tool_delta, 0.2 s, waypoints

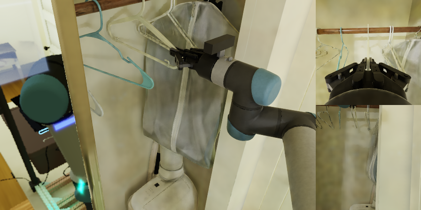R 56 283 699, -67 0 75, 75 0 67, 9. Camera 1202, 0 56 83, 100 0 0

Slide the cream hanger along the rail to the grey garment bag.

R495521499493500500491
